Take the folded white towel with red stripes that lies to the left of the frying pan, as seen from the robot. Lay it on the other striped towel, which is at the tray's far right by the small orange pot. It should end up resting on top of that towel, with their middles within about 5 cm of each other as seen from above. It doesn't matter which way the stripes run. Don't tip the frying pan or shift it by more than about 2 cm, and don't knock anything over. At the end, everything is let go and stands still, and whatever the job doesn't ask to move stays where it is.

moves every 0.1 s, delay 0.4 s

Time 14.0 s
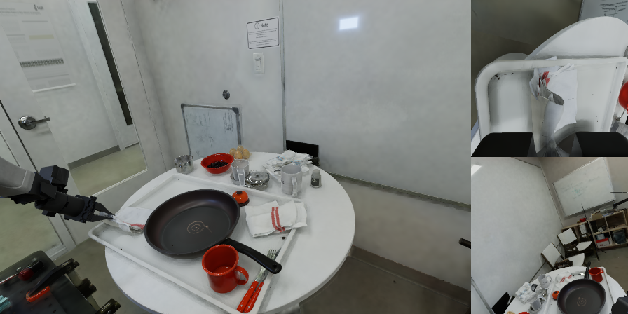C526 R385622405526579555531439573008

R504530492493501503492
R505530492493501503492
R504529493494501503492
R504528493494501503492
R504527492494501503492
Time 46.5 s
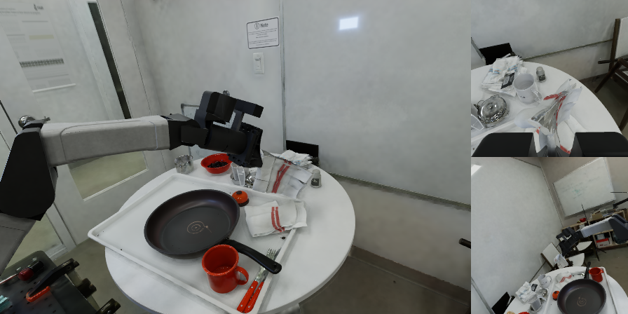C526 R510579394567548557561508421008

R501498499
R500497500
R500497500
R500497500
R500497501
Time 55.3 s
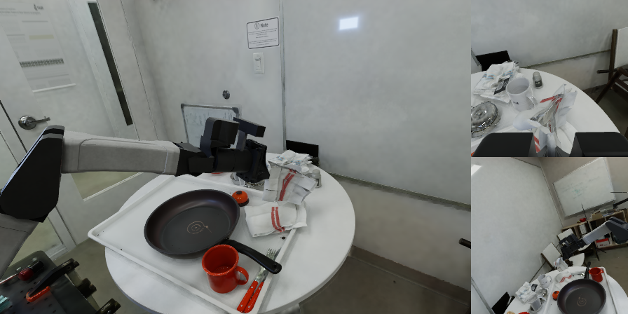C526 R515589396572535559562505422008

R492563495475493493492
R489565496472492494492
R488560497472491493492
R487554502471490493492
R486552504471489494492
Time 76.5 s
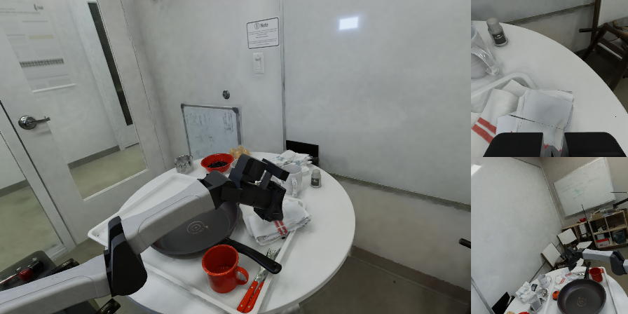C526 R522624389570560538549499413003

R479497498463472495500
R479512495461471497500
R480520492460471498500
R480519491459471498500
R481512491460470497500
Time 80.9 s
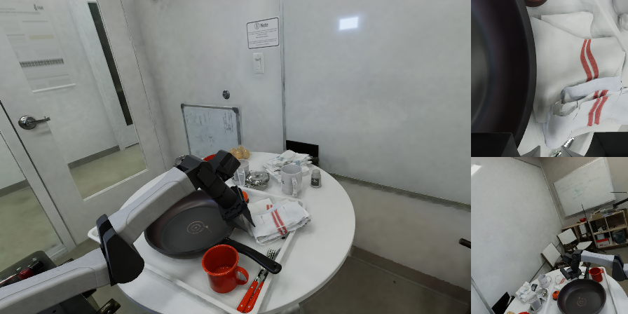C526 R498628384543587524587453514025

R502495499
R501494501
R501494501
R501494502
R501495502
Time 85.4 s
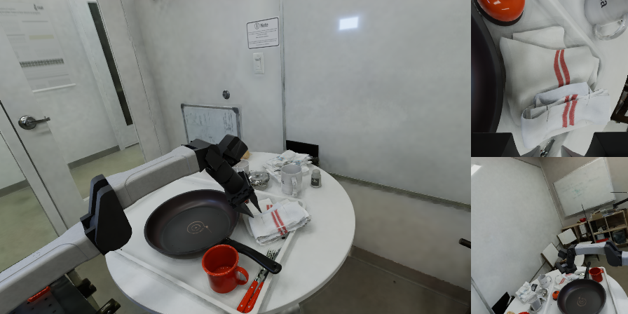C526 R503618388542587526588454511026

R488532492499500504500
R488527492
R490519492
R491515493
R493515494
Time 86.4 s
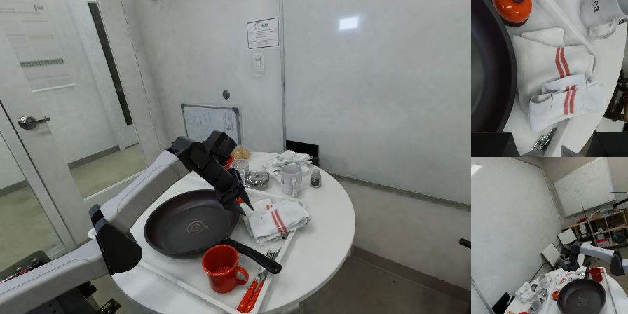C526 R498613384545584530587451509026

R497510498
R499501498
R500495499502499497500
R500495499502499497500
R500494499502499497500
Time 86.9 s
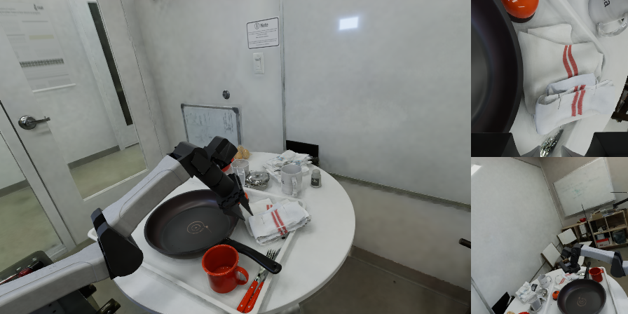C526 R497618383542586528588453510026

R500495499502499497500
R500495499502499497500
R501495499502499497500
R501495499502499497500
R501495499502499497500
R501495499502499497500
R502494501501500498500
R504493502
R506492504
R509492506
R511492509
R512493509499500499500
R512493509
R511493509498500500500
R510493508
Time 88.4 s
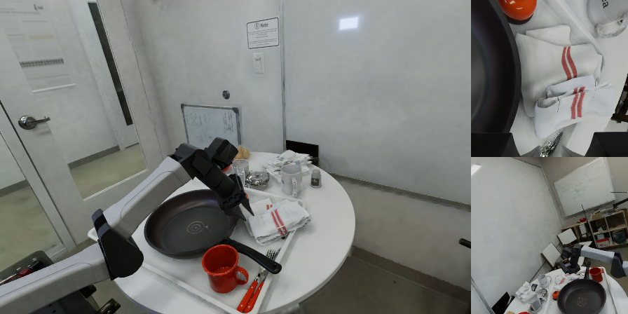C526 R499618385544585530587452509026

R508493507498500500500
R505494505497501500500
R503496504497501499500
R499497501497501499500
R497498498497501499500
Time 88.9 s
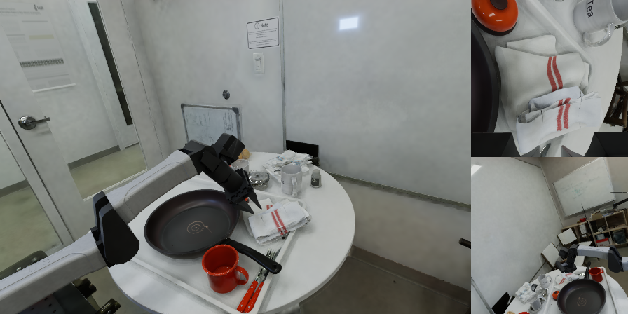C526 R505616390546583532586449508026

R496499497497501499500
R496502498498501498500
R492520495496501500500
R487539491493502503500
R485546489492502504500
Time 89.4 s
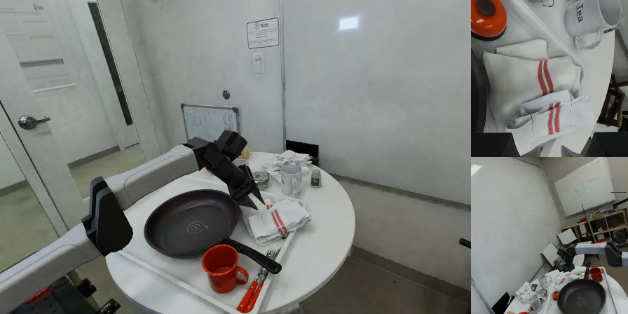C526 R507612392549580533584446506026

R485541490493501503500
R484532491494501502500
R484526492495501501500
R484520492497501499500
R484511493500501496500
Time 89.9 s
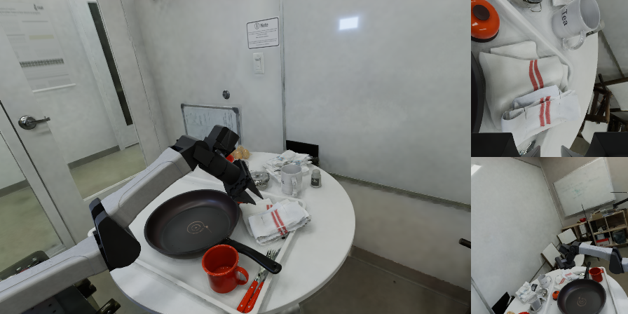C526 R506609389554576535581441503026

R483506493501500495500
R480507491502500494500
R479507489502500495500
R480507487503500495500
R482506484503500495500
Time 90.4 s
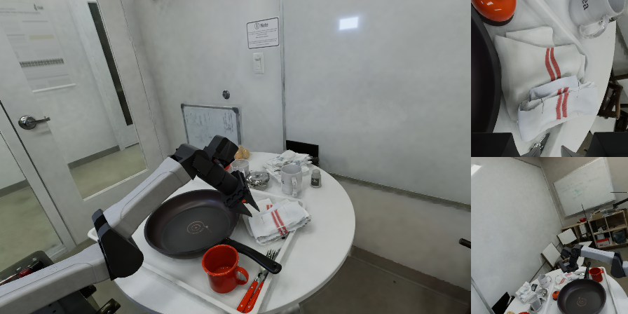C526 R503615386552580530583445506026

R484503483503500495500
R484501483504500494500
R484501484504500494500
R484501484504500494500
R483501484504499494500
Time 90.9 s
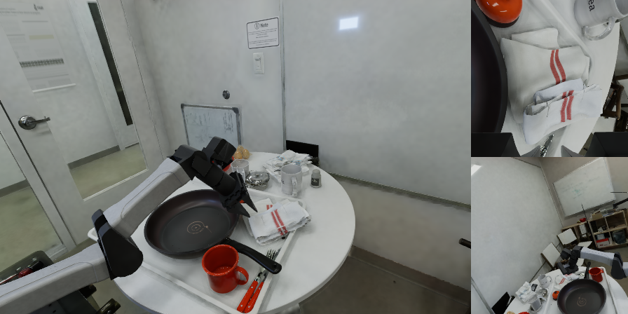C526 R501617387552581528583445507026

R484500484504500494500
R484501484504500494500
R483501484504499494500
R483501484504499494500
R483501485504499494500
R483501485504499494500
R483501485504499494500
R483501485504499495500
R501496501501500499500
R501495501
R501496501
R501496501
R500496501
R497509496497499504500
R494519493494498507500
R492526491492497510500
R493532491491497510500
R494536492491497510500
R495540491490498510500
R495543490490498511500
R495546490490498510500
R496549491490498510500
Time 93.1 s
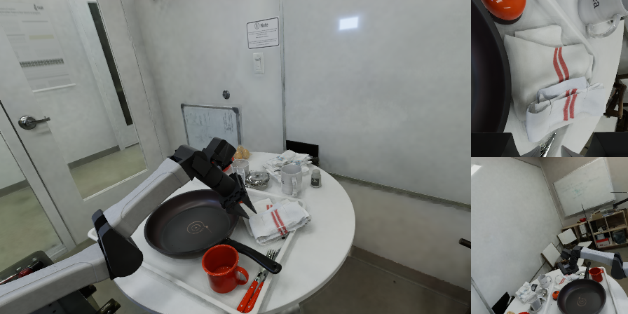C526 R500617386551582527584446508026

R497551491491498509500
R497551491491499509500
R497548491491499509500
R498540491492499508500
R497536491492499508500
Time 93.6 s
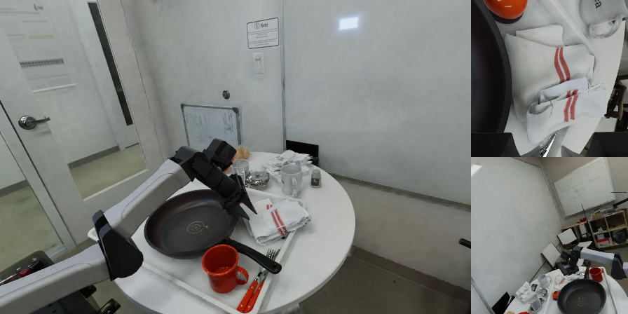C526 R501619386550582527583446509026

R496536490492499508500
R496536490492499508500
R496535490492499508500
R496534491492499508500
R496531491493499508500
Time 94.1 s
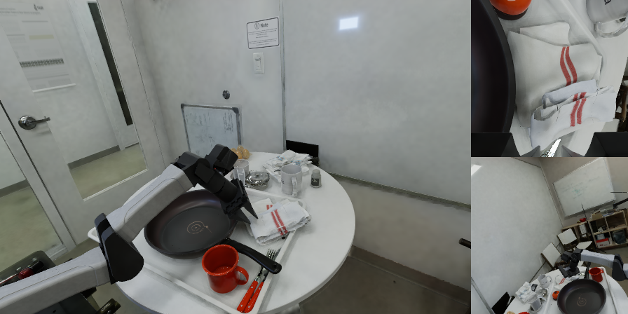C526 R501623386550582527584446509026

R496530493493499508500
R494530494493499508500
R493530495494499508500
R493529496494500508500
R494527496494500507500
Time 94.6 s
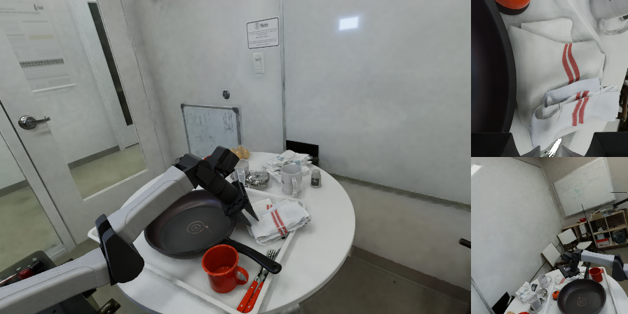C526 R501624385550583526584447510026

R495520497496500505500
R497510499498500503500
R498504500
R499503500
hold
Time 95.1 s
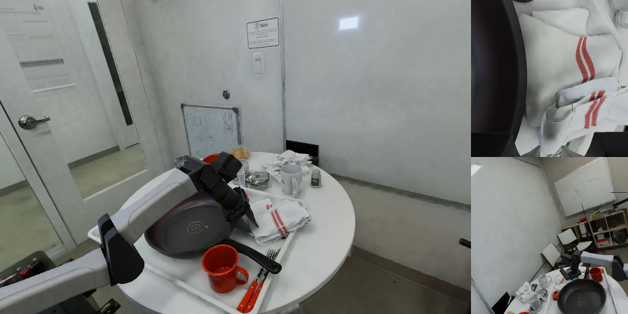C526 R500630384546586522586451513026

R500497501
R500497501
R500496501
R500497501
R500497501
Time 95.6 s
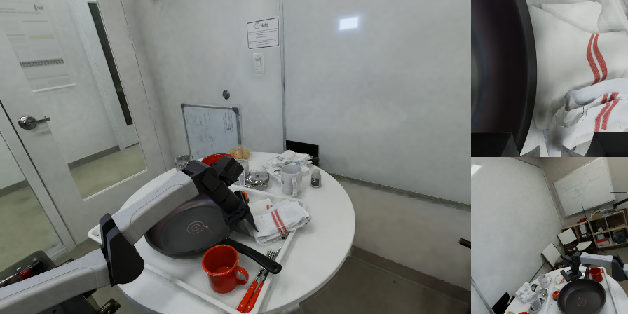C526 R500632383543588521587453514026

R500497501
R500497501
R500497501
R502497501
R504498501
R503498501
R503496501
R503493501
R503493501
R503492501
R503492501
R503492501
R503492501
R503491501
R503491501
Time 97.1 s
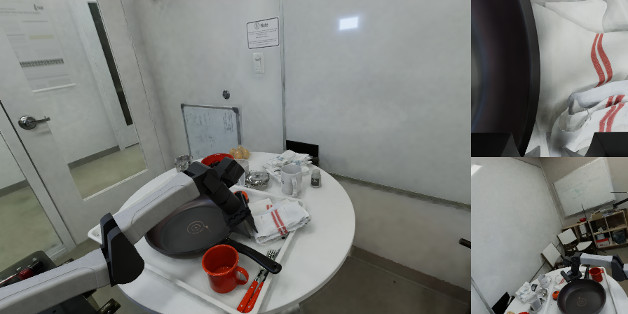C526 R500634383543588520588454514026

R502491501
R502492500
R501495500
hold
hold
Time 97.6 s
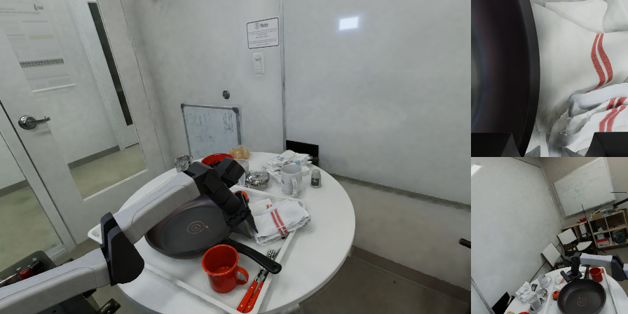C526 R500634383543588520588454514026

hold
hold
R500500500500500500474
R500500500500500500474
R500500500500500500484
hold
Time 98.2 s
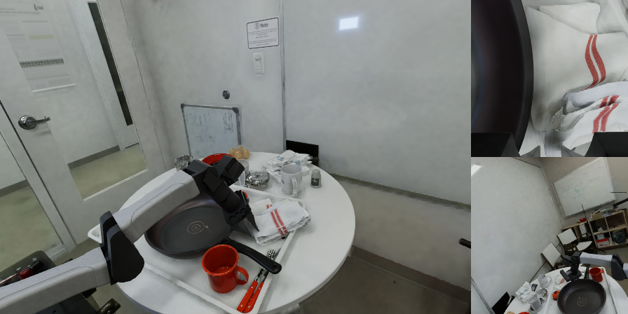C526 R500632384543588521587453514026

hold
hold
hold
hold
hold
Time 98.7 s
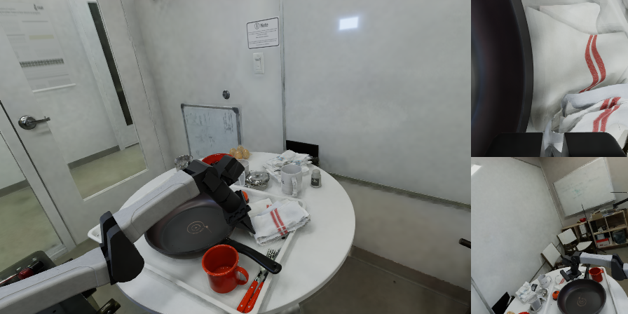C526 R500632384543588521587453514000

hold
R500500500500500500528
R500500500500500500528
R500500500500500500523
hold
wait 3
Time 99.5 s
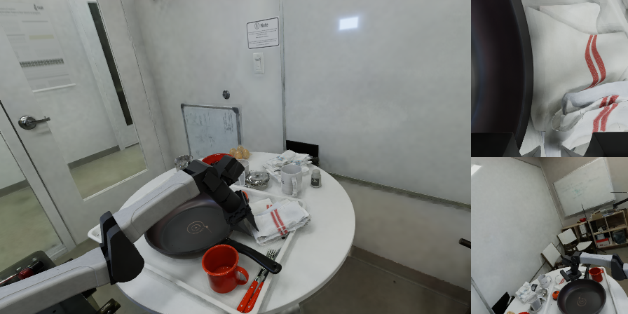C526 R500632384543588521587453514026

R499503500
R498505499
R498505499
R498506499
R497510499
R497511498
R497511498
R497511498
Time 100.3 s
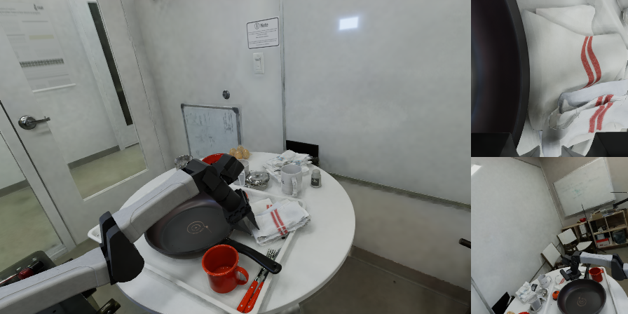C526 R501631384545587522587452513027

R497511498
R497512498
R497513498
R497514498
R497513498
R497510498
